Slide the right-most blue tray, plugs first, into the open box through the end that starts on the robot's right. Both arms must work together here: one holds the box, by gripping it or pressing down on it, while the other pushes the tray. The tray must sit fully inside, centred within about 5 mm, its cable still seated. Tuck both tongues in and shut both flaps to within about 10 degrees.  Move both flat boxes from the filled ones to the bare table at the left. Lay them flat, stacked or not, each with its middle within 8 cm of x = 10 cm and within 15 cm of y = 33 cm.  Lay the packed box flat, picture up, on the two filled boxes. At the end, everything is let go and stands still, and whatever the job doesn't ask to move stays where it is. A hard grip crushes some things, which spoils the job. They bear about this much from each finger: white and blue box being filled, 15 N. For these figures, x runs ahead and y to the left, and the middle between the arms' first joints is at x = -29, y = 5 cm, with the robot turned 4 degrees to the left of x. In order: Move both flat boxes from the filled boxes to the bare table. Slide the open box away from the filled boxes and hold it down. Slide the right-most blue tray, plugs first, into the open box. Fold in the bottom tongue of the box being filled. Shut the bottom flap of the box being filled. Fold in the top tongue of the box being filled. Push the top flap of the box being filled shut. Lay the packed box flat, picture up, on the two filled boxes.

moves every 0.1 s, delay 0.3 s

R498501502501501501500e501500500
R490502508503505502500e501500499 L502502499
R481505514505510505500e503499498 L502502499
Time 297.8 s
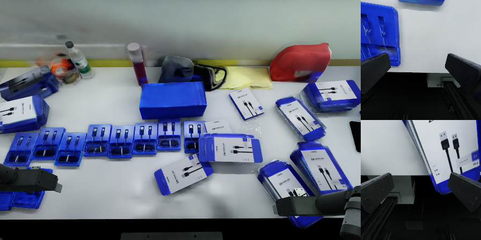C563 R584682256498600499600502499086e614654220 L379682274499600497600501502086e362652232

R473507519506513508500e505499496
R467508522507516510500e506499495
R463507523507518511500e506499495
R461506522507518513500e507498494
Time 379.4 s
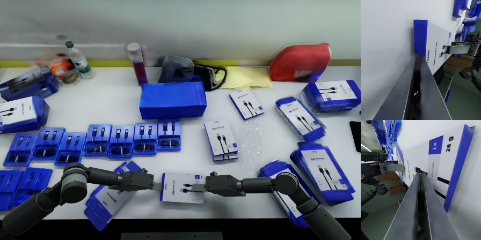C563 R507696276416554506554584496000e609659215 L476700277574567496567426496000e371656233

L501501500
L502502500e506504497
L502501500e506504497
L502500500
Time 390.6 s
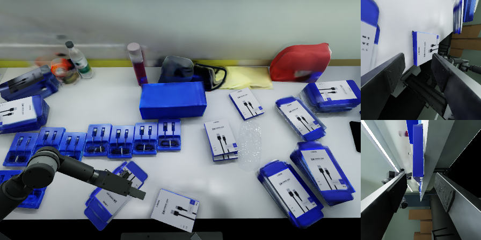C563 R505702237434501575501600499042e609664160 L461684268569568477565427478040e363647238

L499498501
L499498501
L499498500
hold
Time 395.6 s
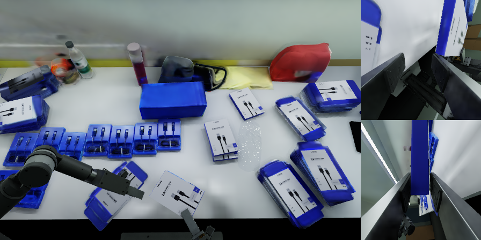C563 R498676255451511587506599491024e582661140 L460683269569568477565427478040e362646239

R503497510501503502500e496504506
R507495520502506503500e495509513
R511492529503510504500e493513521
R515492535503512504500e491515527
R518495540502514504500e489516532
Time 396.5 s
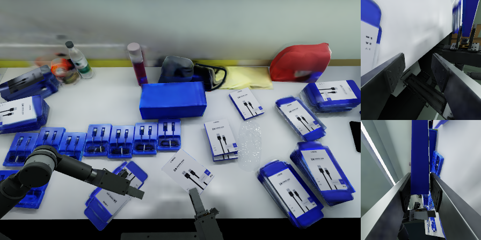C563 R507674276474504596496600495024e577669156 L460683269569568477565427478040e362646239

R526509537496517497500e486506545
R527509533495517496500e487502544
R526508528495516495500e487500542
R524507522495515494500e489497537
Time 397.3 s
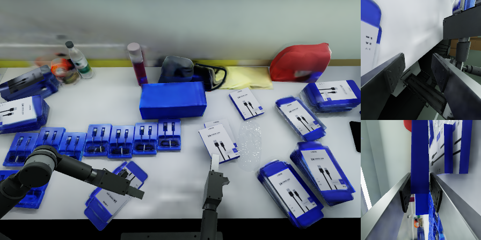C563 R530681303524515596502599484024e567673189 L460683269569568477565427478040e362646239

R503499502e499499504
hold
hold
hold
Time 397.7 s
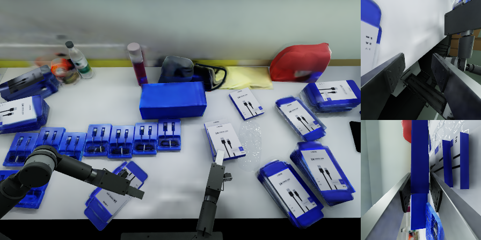C563 R533682305532518593504598480024e565672195 L460683269569568477565427478040e362646239

hold
R500503501
R499507501
R499509501
R499508501e505499509
R499508502498500502521e505499511
R501507503496501505521
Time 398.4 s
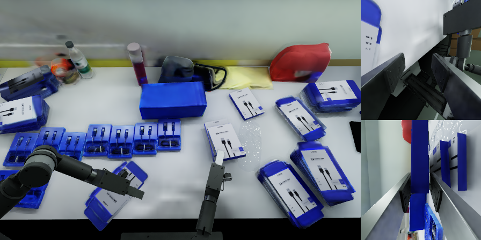C563 R534684305532518593504598480024e565672196 L460683269569568477565427478040e362646239

R501508503494501507506
R501508502494501507500
R501508502495501506500e504499508
R501508503495500506500e506498511
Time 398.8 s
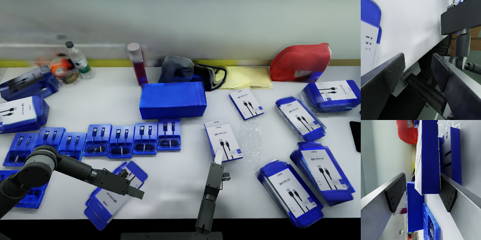C563 R533687306532523592499597476045e566671198 L460683269569568477565427478040e362646239

R499504497497500503500
R496501489
R497501491
R497500491e504500503
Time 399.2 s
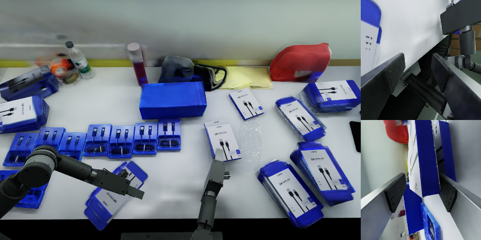C563 R533690306530533590490594469045e566671200 L460683269569568477565427478040e362646239

R496500488e505500503
R498500491
R498500491
R496500488
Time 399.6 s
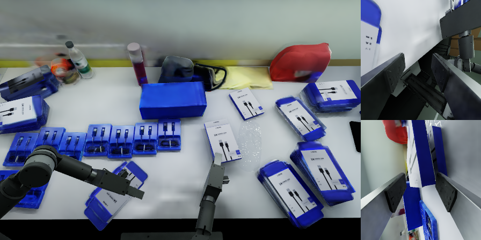C563 R531690302530533590491594469045e567671199 L460683269569568477565427478040e362646239

R497501491
R504499494499494501500e523503501
R509496495499488501500e542504498
R510499497500492499500
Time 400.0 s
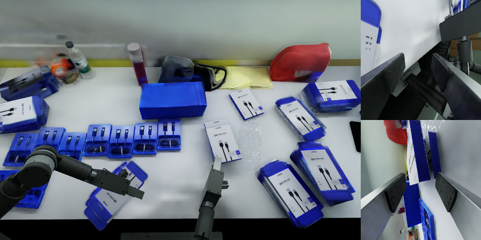C563 R530690298530533590491594468045e570672198 L460683269569568477565427478040e362646239

R509499499500492500500
R511498500500488500500
R514498501499489499500
R513498501499489500500
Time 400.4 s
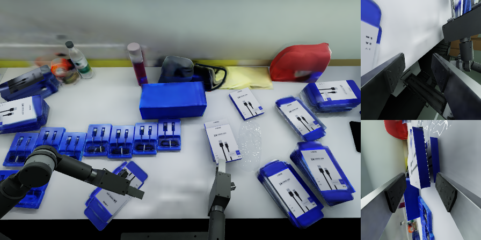C563 R532688297516533593494594467045e582672197 L460683269569568477565427478040e362646239

R513497501500488500500
R514498500500488499500
R513497501499488500500
R513497501499487500500
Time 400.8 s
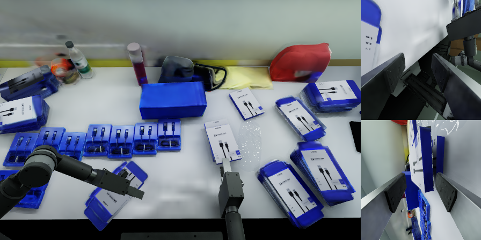C563 R538687297502534594499594466045e596671195 L460683269569568477565427478040e362646239

R512497501500488500500
R507499507500494500500
R501500512
R497500513
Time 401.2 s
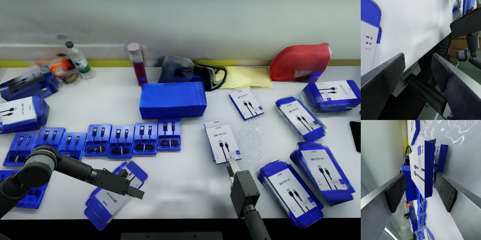C563 R543686297484535592506594466045e613665193 L460683269569568477565427478040e362646239

R497500514
R497499514
R497499513
R497500513
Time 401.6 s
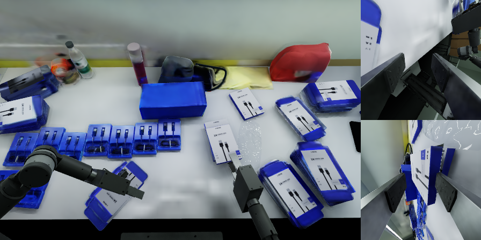C563 R544686302482535592507594466045e616662196 L460683269569568477565427478040e362646239

R497500514
R498499511
R498499507
R498500506e495502501
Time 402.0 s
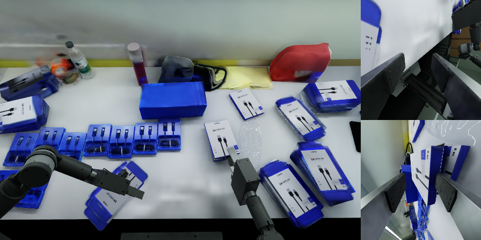C563 R543686307482535592507594466045e614663200 L460683269569568477565427478040e362646239

R502484491
R505468476
R506458475
R505453478
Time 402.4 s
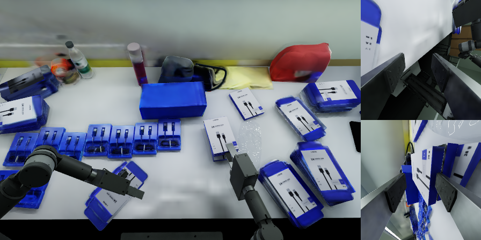C563 R541684310481534592507594467045e613663201 L460683269569568477565427478040e362646239

R503473489
R501494498
Re497503497
Re497503497
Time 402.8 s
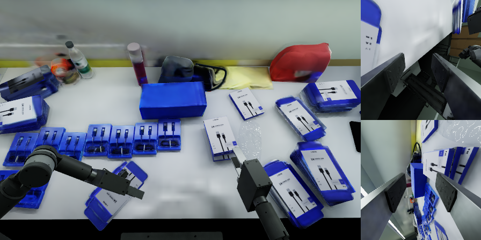C563 R543667300480534592507594467045e615662200 L460683269569568477565427478040e362646239

hold
hold
hold
hold
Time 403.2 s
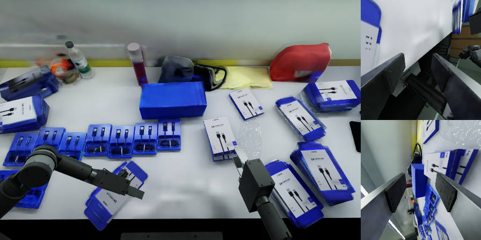C563 R544666300481534592507594466045e615662200 L460683269569568477565427478040e362646239

hold
hold
hold
hold
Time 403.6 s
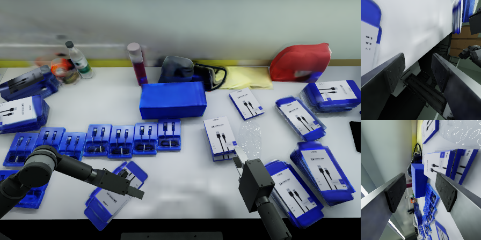C563 R544667300481534592507594466045e615662200 L460683269569568477565427478040e362646239

hold
hold
hold
hold
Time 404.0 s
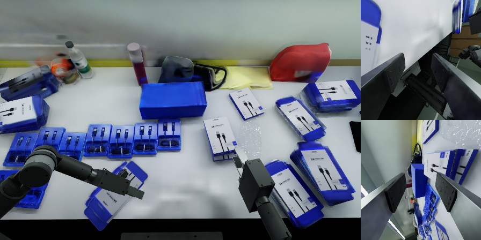C563 R544667300481534592507594466045e615662199 L460683269569568477565427478040e362646239

hold
hold
hold
hold
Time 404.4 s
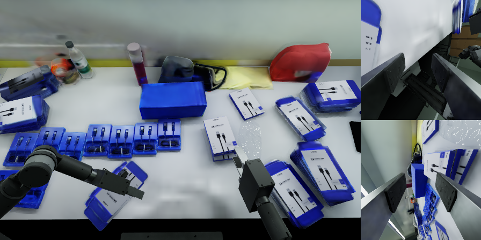C563 R544667300481534592507594466045e615662199 L460683269569568477565427478040e362646239

done
